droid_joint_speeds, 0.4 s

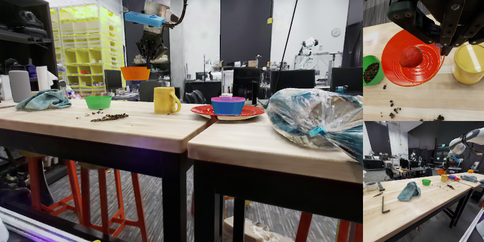R joints -15 1 -3 -101 18 102 -22, 564 -111 182, 7 27 -96, 0 -96 -27, 2. Camera -183 -552 144, 91 37 -21, 38 -93 -1

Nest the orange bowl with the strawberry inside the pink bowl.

[-0.27, 0.34, -0.20, 0.46, 0.07, -0.13, 0.01, 1.00]
